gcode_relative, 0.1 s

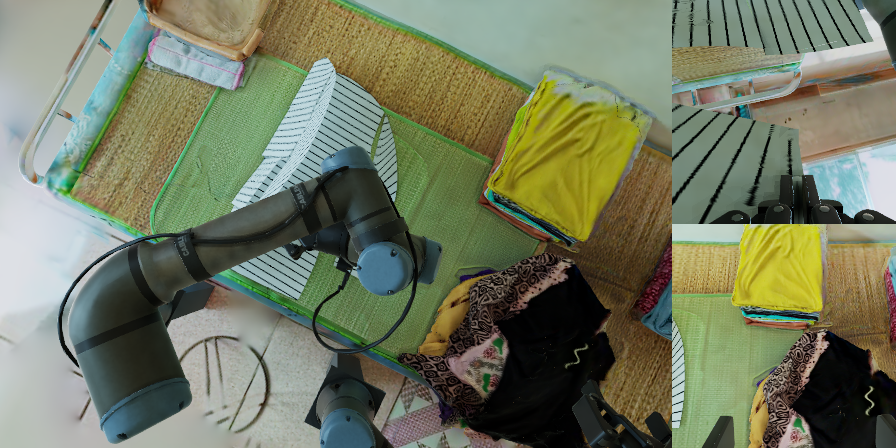R 339 -532 568, 49 -1 -87, 0 -100 1, 88. L 355 41 352, -17 93 -33, -97 -10 23, 9. Camera 340 -108 1152, 7 4 -100, 45 -90 0

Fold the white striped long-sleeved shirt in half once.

T2 G91 G1 X-0.7 Y-23.2 Z-15.7 A2.6 B-0.1 C-0.1 S0.1
